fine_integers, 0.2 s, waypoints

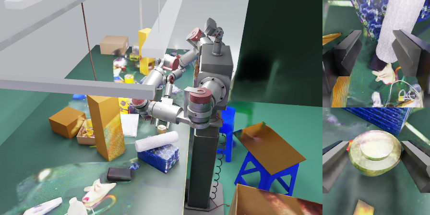R 240 38 76, 6 82 -57, 99 2 14, 58. L 284 218 262, 14 24 -96, -68 73 8, 36. Camera 62 1369 1151, 11 -82 -56, -99 -14 0
24008,3778,7594,-15988,-17548,-9719,5821,28417,21764,26173,-10535,27187,2544,3600

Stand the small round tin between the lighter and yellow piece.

22390,3155,7215,-15806,-17668,-9368,3967,28427,21777,26181,-10501,27181,2483,3648
